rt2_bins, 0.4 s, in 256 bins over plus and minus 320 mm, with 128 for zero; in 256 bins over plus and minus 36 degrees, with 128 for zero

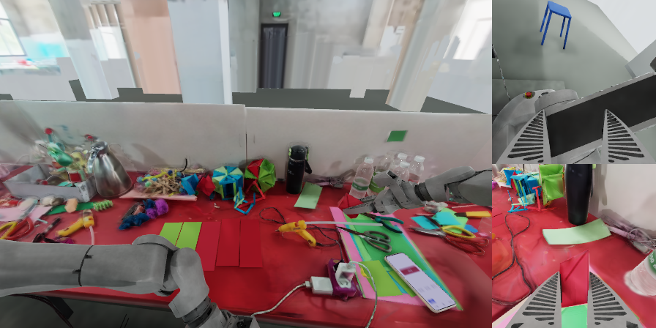R 650 -387 62, 50 50 -71, 71 -71 0, 46. L 110 -6 2, -51 -51 -69, -86 32 39, 100. Base. Camera 42 26 612, 87 0 -49, 0 -100 -1

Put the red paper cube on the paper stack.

0 127 127 126 127 130 127 159 128 128 128 128 128 128 42 128 128 128
